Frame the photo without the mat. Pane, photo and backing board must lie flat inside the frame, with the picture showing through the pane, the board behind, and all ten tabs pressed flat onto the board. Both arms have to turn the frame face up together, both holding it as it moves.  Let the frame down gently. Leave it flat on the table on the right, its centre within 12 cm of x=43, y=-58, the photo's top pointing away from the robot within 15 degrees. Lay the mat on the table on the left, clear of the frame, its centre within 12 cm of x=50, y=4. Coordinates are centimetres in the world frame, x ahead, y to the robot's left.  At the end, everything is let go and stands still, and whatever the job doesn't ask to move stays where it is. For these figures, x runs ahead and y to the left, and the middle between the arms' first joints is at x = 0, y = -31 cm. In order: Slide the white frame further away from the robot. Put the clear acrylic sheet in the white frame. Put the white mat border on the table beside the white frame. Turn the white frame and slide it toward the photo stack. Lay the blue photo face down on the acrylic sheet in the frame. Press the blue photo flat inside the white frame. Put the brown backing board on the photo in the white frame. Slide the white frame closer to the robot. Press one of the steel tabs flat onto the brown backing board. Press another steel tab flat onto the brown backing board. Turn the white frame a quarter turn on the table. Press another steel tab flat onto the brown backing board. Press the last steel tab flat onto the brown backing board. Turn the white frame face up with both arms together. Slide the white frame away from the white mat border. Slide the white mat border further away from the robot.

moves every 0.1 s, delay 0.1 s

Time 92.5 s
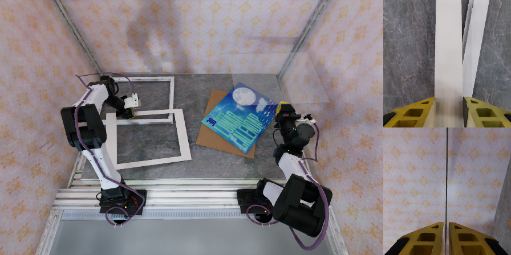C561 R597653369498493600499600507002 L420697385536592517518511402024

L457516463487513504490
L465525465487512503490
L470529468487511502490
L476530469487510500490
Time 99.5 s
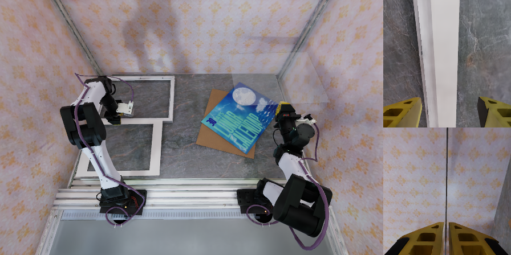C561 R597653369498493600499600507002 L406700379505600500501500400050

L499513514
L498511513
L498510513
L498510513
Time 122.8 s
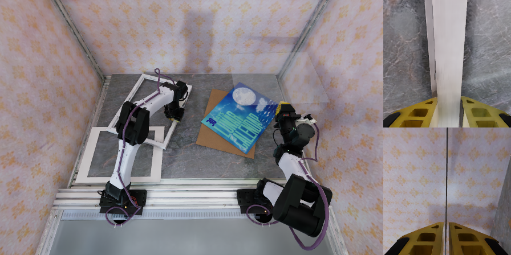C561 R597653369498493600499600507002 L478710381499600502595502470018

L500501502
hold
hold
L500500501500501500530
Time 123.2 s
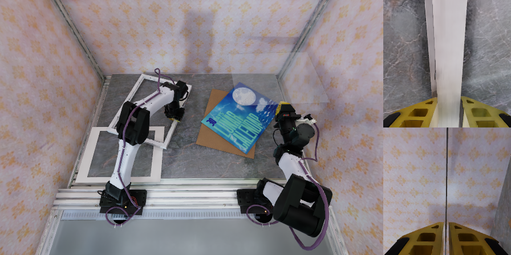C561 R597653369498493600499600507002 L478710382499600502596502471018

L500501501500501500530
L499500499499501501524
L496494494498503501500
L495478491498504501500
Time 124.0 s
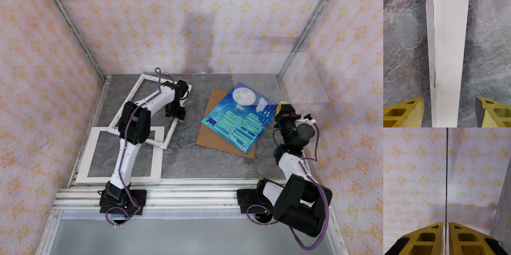C561 R597653369498493600499600507002 L479709383499600503596502473046

R457504509501486498499 L469438472497528484500
R439507513501480498499 L449440460498530480500
R435510513501479498499 L437442455501529477500
R437511512501479498499 L436448452505526476500
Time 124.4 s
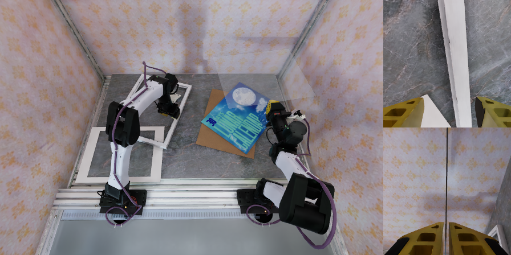C561 R584654372483494598498600506002 L469697379511599499590489457046

R438509512502479497499 L443454453509525475500
R438507512503479497499 L447457454514523475500
R437503513504478497499 L449458455518521475500
R436498514505478497499 L449458456523516477500
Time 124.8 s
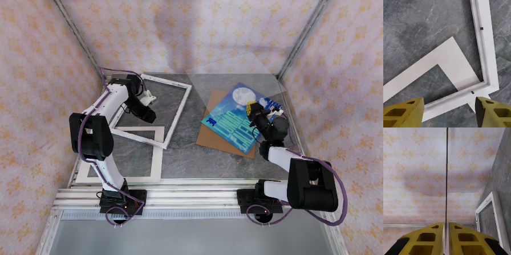C561 R563662376460499592496600499002 L445687367531595501581475447046

R435497514506477497499 L450457456527513479500
R435500513505477497499 L451458456532509482500
R434504512505477497499 L453458456535506486500
R434509512504477496499 L455460455536502491500
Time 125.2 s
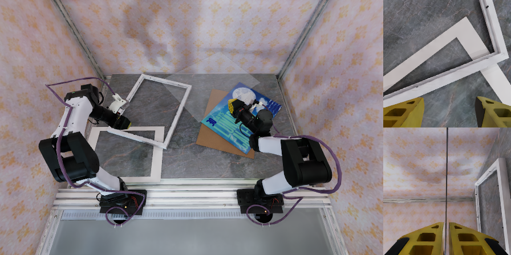C561 R542665381438500579497600497002 L421679357544587523578476443046

R433512512503477496499 L457460456537499496500
R436514512503478495499 L461464457534495500500
R439517511502479495499 L464467459530492503500
R445521509501482494499 L473471465520490502500
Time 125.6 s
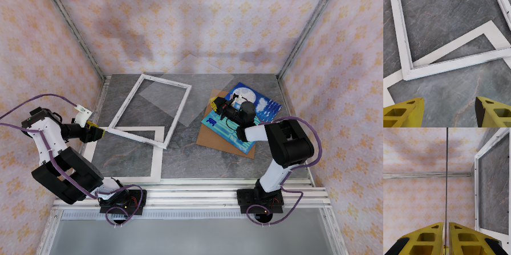C561 R521669386422501562499600497002 L397671345537575555587493451046

R449527508499484494499 L479474470512489500500
R453534507497485492499 L498479481508495499500
R455538507496486491499 L510480490507500499500
R457542507496487491499 L517481497507504499500
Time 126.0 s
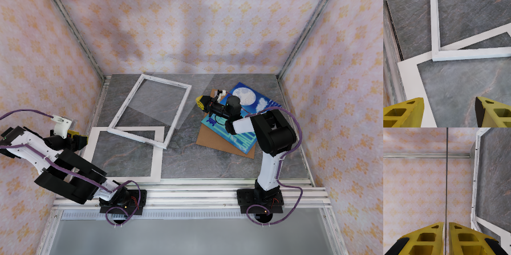C561 R505675390413504548503600498002 L385668336526571565594498465046

R457544505495487490499 L518481498507504499500
R457542506496488491499 L517481498507504499500
R458539507497489492499 L517481498507504499500
R471529504498492494499 L515483498506503500500
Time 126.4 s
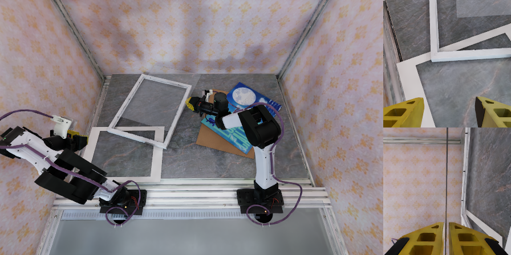C561 R492684394408510538509600496002 L386667336527570566593498464046

R485522500498495495499 L512487498505502500500
R495516497498497496499 L507494498
R497512498499498496499 L503499499
R497512498499498497499
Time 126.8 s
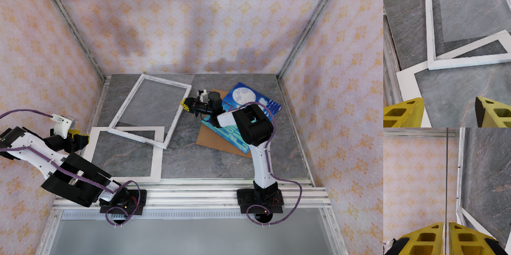C561 R487687395407512534511599495002 L390663336528567569592501462046

R497511498499498497499 L499502500
R498510498500498498499 L499503500
R498509498 L499503500
R498506498 L499503500
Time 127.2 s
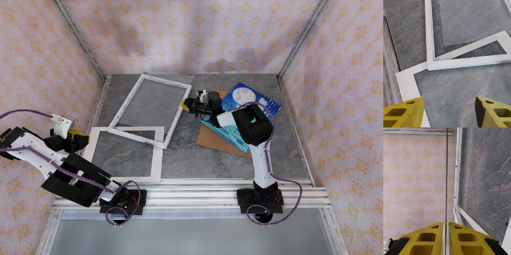C561 R487689394407514533513599495002 L390663336528566569592501462046

R499502499 L499503500
L499502500
R499498500 L499502500
L499502500
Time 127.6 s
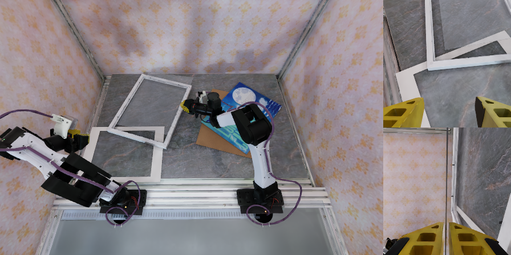C561 R487691394406515532514599495002 L390663336528566569592501462046

L499502500
L499502500
L499502500
L499502500
R490501503499501498499 L499502500
R479504506498502495499 L499502500
R479508505498502493499 L499502500
R487514503497502492499 L499502500
R499519504496503492499
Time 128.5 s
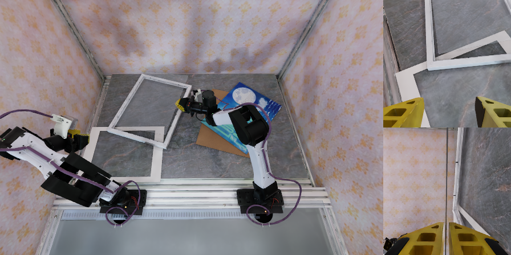C561 R480689394406516529516599497002 L390663336529566569592500462046

R504519507496504492499
R504513507497504493499
R503507508498504495499
R503505507499503496499
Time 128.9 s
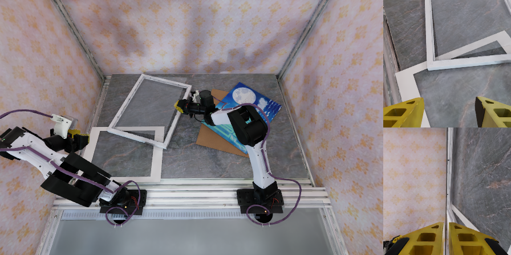C561 R479692394407522528521598494002 L390663336529566569592500462046

R503504506499503497499
R504504505499503498499
R504504504499503498499
R504504505499503498499
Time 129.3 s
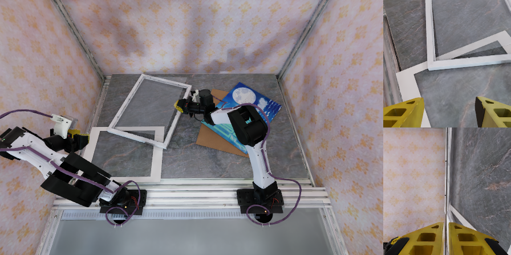C561 R478692394407523529522597494002 L390663336528566569592500462046

R504504504499503498499
R503503504499503498499
R503502503
R503501503
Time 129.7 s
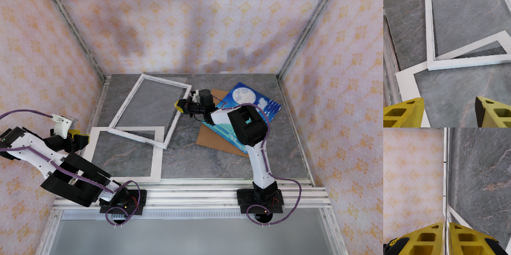C561 R479693394407524529523597493002 L390663336528566569592500462046

R503501503
R502501503
R502501503
R502501502
R501501502
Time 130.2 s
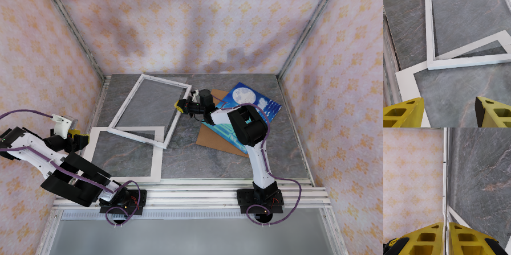C561 R479693394408524529523597494002 L390663336528567569592500462046

R501501501
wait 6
R498500500
R495500498499501500499
R493500494
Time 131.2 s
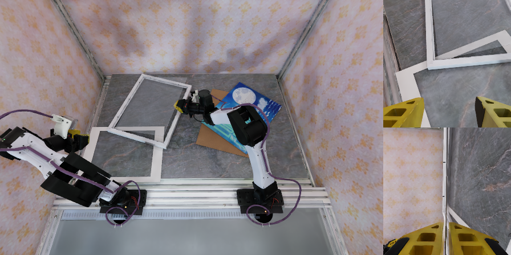C561 R478693394408525530524597494002 L390663336528567569592500462046

R493499491
R494500488
R494500486
R495501485
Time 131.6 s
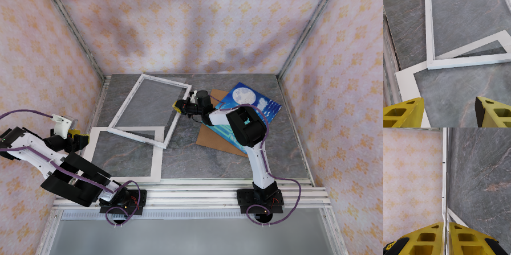C561 R476693394409525532525597494002 L390663336528567569592500462046

R496501485498499500499
R497502486497498500499
R498503488497498500499
R499503488497497501499
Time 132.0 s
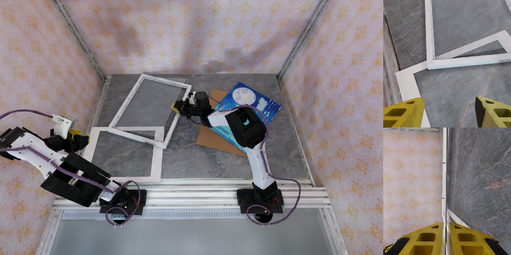C561 R475693393409526534525597493002 L390663336528567569592500462046

R499503488497497501499
R499503488497497501499
R499503488497497501499
R499503488497497501499
R499503489497497500499
R497500491500496500499
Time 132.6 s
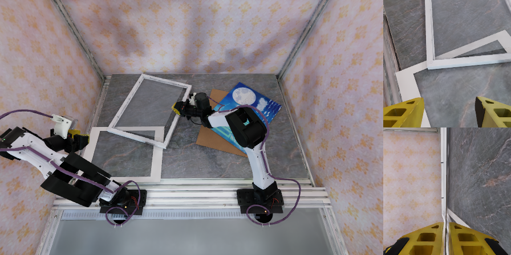C561 R476694392410526534525597491002 L390663336528567569592500462046

R497500492500496500499
R497500493500496500499
R497500495
R497501495
R497500495
R498500495
R498500496
R498500496
R498500496
R498500496
R498500496
R498500497
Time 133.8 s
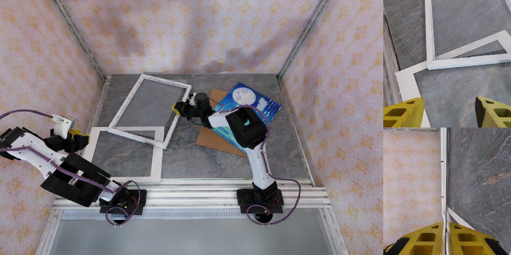C561 R476694391409526533525596491002 L390663336528567569592500462046

R499500498
R499500499
hold
hold
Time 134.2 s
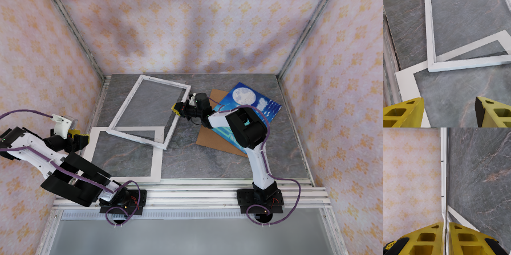C561 R475694390409526532525596491002 L390663336528567569592500462046

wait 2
R500501503500500501499
R500502506
R500502510501500502499
R500503514501501503499
R498505516502502505499
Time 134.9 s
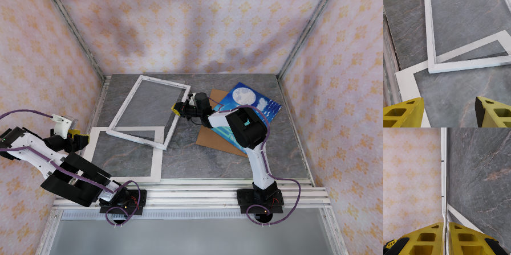C561 R475693390408526530525596491002 L390663336528567569592500462046

R496508517503503506499
R495510518504503507499
R494510517504504507499
R493511517504504507499
